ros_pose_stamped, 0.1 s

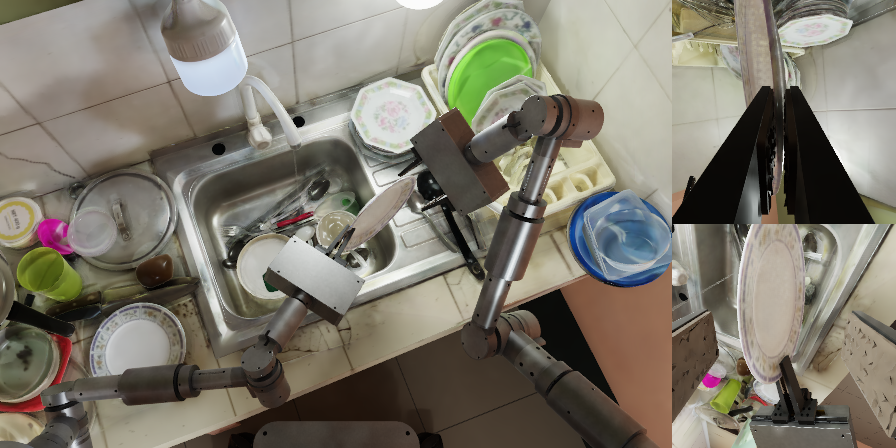R 504 -127 336, 9 38 -92, -78 -55 -30, 63. L 452 -6 244, 82 -48 -32, 53 84 10, 3. Camera 68 33 1258, 37 -2 -93, 0 -100 2
right_pose: {position: {x: 0.5037, y: -0.1272, z: 0.3362}, orientation: {x: -0.881, y: 0.431, z: 0.043, w: 0.192}}
right_gripper: {position: 0.0630}
left_pose: {position: {x: 0.4519, y: -0.0057, z: 0.2443}, orientation: {x: 0.251, y: 0.773, z: -0.123, w: 0.569}}
left_gripper: {position: 0.0031}

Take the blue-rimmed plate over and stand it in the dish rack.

right_pose: {position: {x: 0.5050, y: -0.1223, z: 0.3372}, orientation: {x: -0.877, y: 0.437, z: 0.046, w: 0.194}}
right_gripper: {position: 0.0614}
left_pose: {position: {x: 0.4562, y: -0.0126, z: 0.2477}, orientation: {x: 0.264, y: 0.770, z: -0.121, w: 0.568}}
left_gripper: {position: 0.0000}
